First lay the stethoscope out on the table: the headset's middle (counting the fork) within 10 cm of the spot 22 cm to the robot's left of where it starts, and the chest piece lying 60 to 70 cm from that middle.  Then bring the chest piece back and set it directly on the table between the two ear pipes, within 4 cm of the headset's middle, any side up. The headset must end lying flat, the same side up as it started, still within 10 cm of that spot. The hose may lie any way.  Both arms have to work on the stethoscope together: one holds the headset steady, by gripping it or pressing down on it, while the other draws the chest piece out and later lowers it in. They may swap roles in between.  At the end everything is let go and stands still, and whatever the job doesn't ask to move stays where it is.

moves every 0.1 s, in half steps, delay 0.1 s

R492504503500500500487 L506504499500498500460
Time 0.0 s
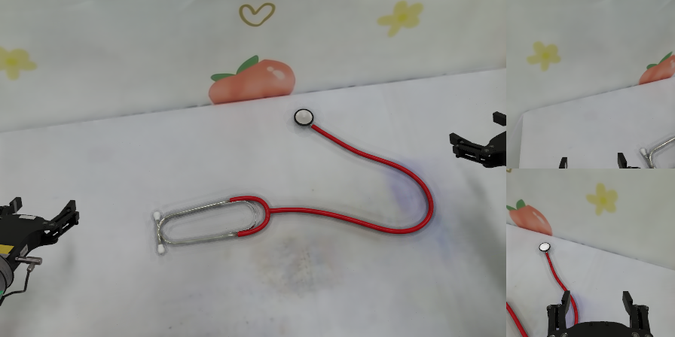C563 R587669354463554575589499545071e604666232 L433674326509559580599500490071e455663202

R481510508500498500487 L513506496500498500460
R458520515498496500491 L529516492500496500468
R443528521 L538524487498492500487
R456518517498496500500 L533518490
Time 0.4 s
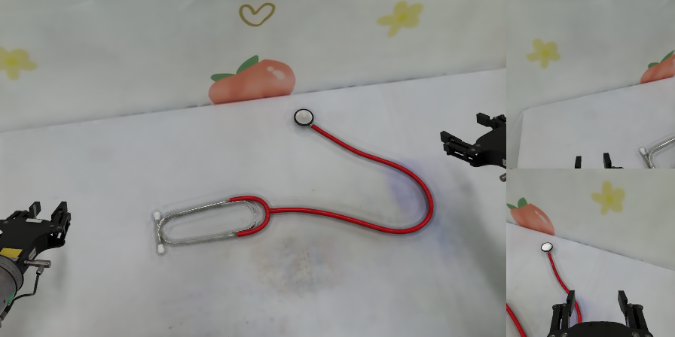C563 R582672356462555574589499546058e602667233 L436676325505559580600500493029e459664201

R456518517 L533516490500494498500
R449524522498496498500 L534520488500492500500
R435528522498494500500 L546526488498494498500
R437526522498494500500 L544524487498492500500
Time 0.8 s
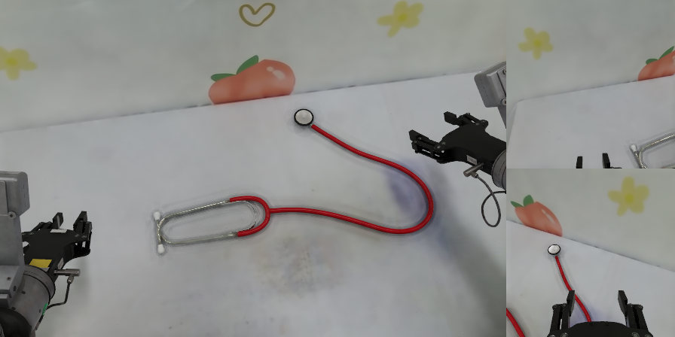C563 R572677360461557572588499548058e598667237 L442680323502560580600500498027e468665197

R435528524498496500500 L546524488500492500500
R437526524498496500500 L546524488500492498500
R435526522496494500500 L544524485498492498500
R437528524498494500500 L544524485500492498500e528490471
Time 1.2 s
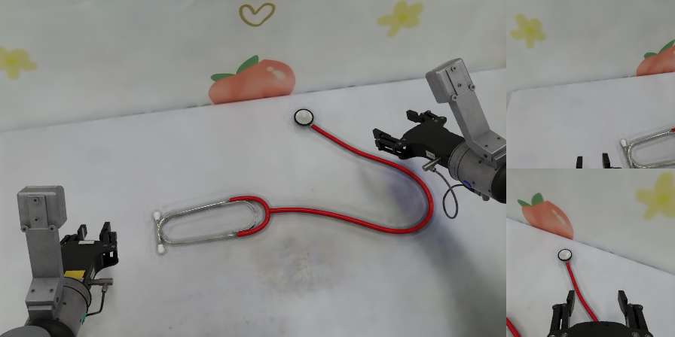C563 R560683364459558570586500551058e592668241 L449685321496561579600501504027e477665194

R439526525498496500500 L544522487500492498500e516490470
R437528522498496500500e486496529 L544528483498494500500
R437526524498494500500e492494531 L544524487498494500500
R443526521498494498500 L542524487498494498500
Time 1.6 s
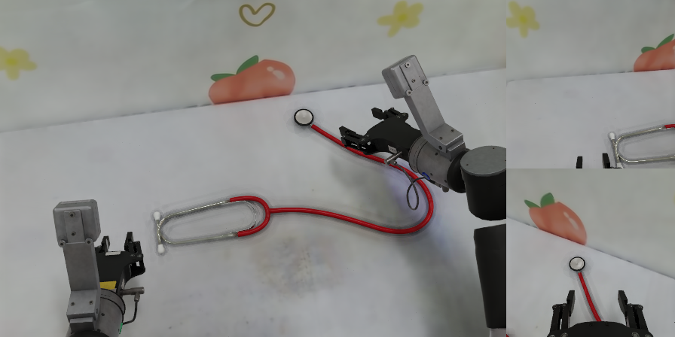C563 R548689369457559568584500554058e588667246 L457690318491561579599501510027e482664189

R464514516 L527514493e494494483
R469510510498498500500 L521514493500496498500e480496483
R472512513e503494521 L517512492500496502500
R470512512500498498500e507494521 L525514491
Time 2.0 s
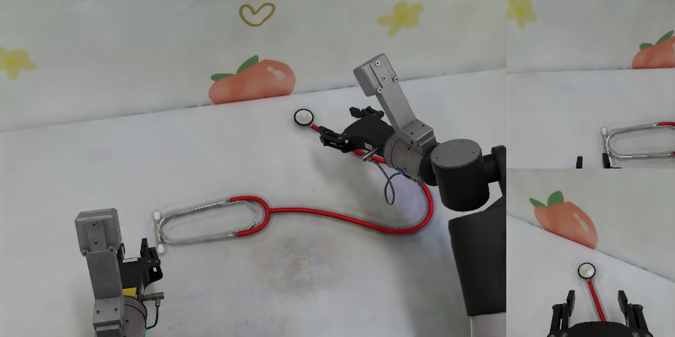C563 R541692371456560566583500555058e585666250 L461692317489561579599500514027e484662186

R479512509 L519512494498498500500e485498492
R481508508498498500500 L513510496e475500493
R483506506 L510508497500498502500
R490502503 L506504499
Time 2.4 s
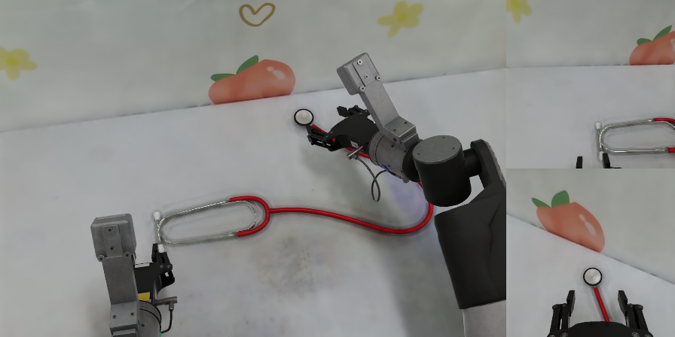C563 R536694373456561565583500556058e586665253 L465694316487561578599500516027e482662184

R490502503e515498508 L508506497e476500497
R489502505e517496512 L506504497e468500496
R493506505500498496500 L508504497
R489506505 L508504499500500500500
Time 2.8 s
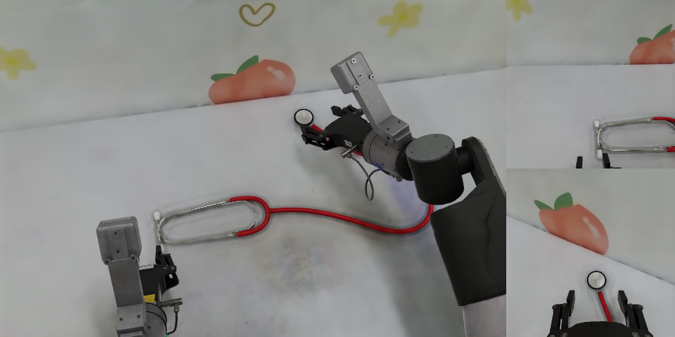C563 R534695374455561565583501556058e587665255 L466695315487561578599500517027e479662183

R493502505 L506504497
R498500504 L502504498e484500500
Le484500502
hold
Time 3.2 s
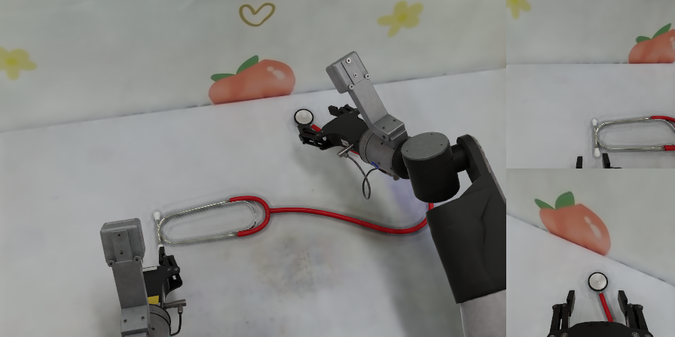C563 R533696375455562565582500557058e587664256 L467696315487562578598499517027e478661183

hold
hold
hold
hold
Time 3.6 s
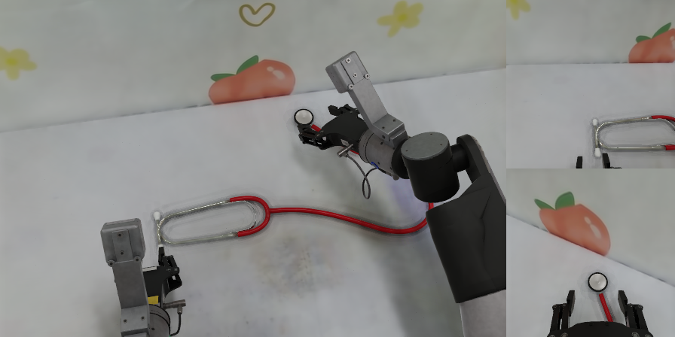C563 R533696375455562565582500557058e587664256 L467696315487561578599500517027e477662183

hold
R497508506 L503508510
R497516512 L503516521
R492526519 L502528536
R489528525 L501532542500502500500e476516543
R489526523e503490527 L501530538e471514541
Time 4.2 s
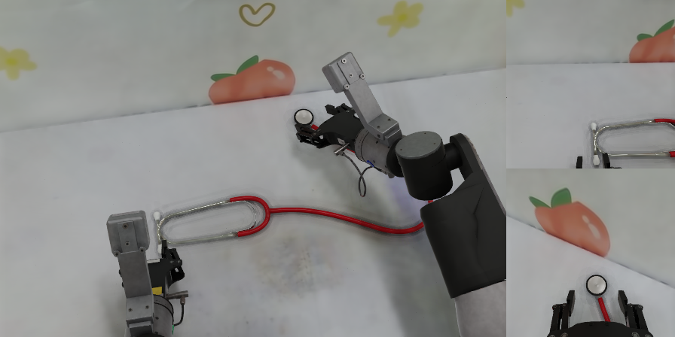C563 R532699378455562565582500557058e586664258 L468700320487561578599499517027e476663187

R490520519e507490523 L496522532
R494516515 L497518526
R492512513 L497514522
R493510511 L500512516
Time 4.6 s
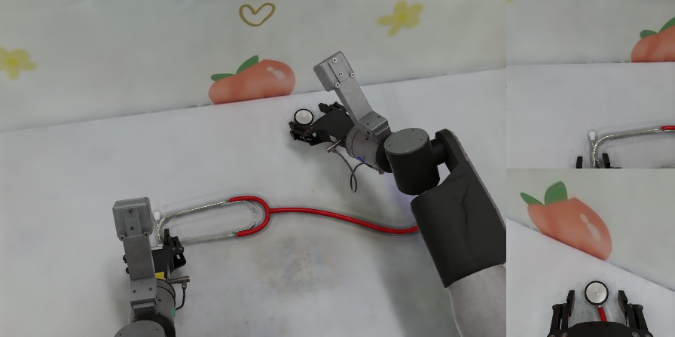C563 R530703381456562565582500557058e585662262 L467705326487561578599500516027e473665193

R493508509 L500510514e482502516
R495506507 L501508510e480502514
R495504505e511494511 L497508510
R495506505e512494514 L499508510
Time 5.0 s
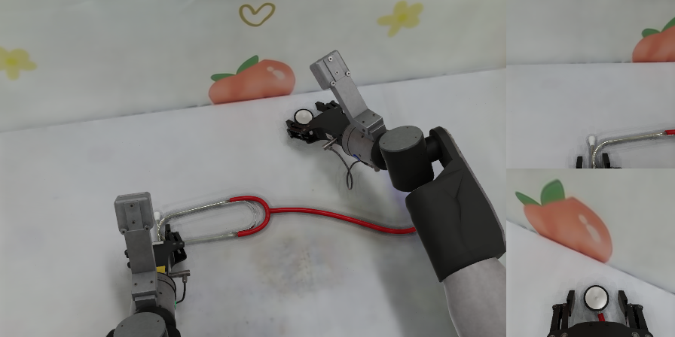C563 R528705383455562565582500557058e584661264 L467706328487561578599500516027e471666196

R499508508 L499508512
R499506506 L499504508
L501502504
Le490500503
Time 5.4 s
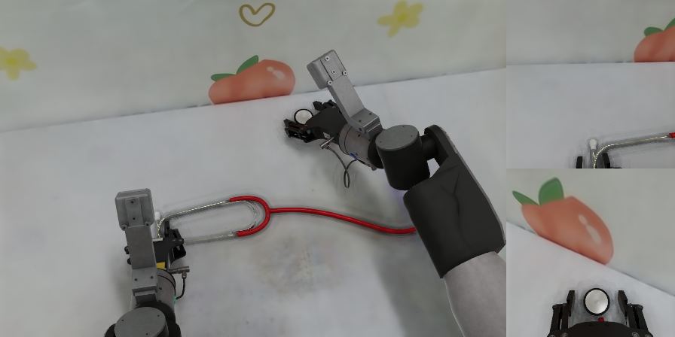C563 R528706384456562565582500557058e586660265 L466708330487561578599500516027e470666198

Le490500503
hold
hold
hold
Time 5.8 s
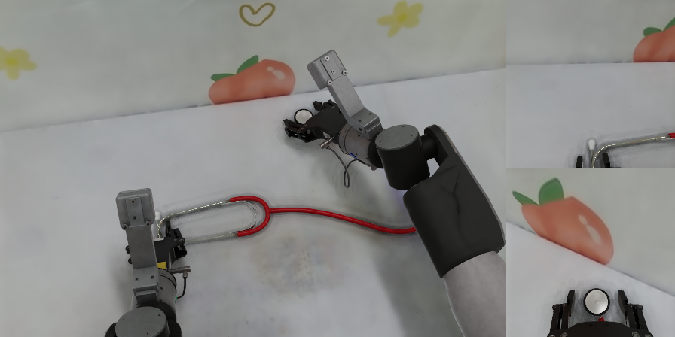C563 R528706384455562565582500557058e585660265 L467708330487561578599500516027e469666198

R500500500500500500460 L500500500500500500473
R500500500500500500460 L500500500500500500473
R500500500500500500460 L500500500500500500484
R500500500500500500466 L498500500500500500493
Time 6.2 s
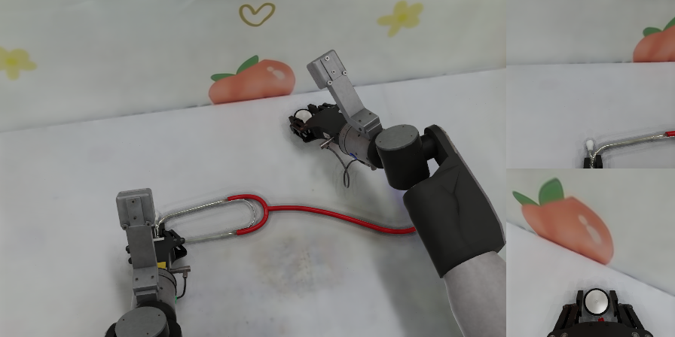C563 R528706384455562565582500557035e585660265 L467708330487561578599500516008e469666198

R500500500500500500466 L498500500500500500493
R500500500500500500466 L500500500500500500493
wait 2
L500498500
L500496500
L492492497
L485486494
L462486483500496500493
